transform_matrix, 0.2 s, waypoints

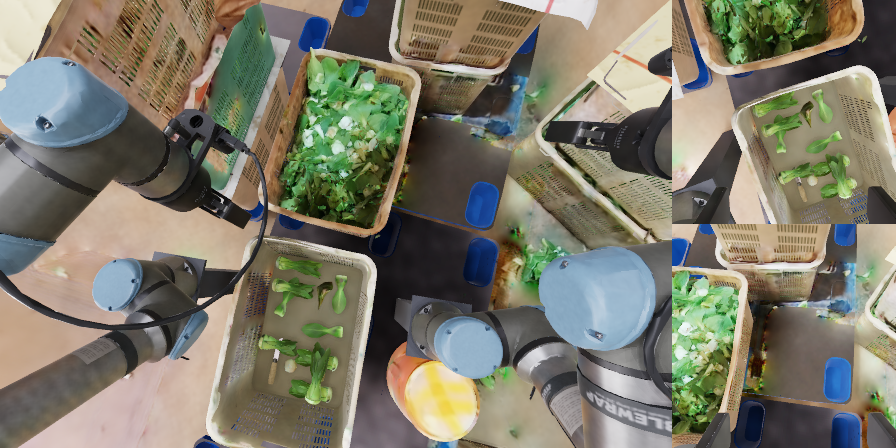R 369 -446 1077, 48 1 -88, -1 -100 -2, 88. L 181 113 1015, -5 -7 -100, -34 -94 8, 87. Camera 99 -133 1533, 17 8 -98, 16 -99 -6
right matrix: 0.880 -0.005 0.475 0.369 -0.013 -1.000 0.014 -0.446 0.475 -0.019 -0.880 1.077; gripper: 0.088
left matrix: 0.939 -0.341 -0.050 0.181 -0.344 -0.937 -0.067 0.113 -0.024 0.080 -0.996 1.015; gripper: 0.087

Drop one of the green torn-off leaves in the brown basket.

left matrix: 0.961 -0.271 -0.056 0.191 -0.274 -0.960 -0.057 0.078 -0.038 0.070 -0.997 0.967
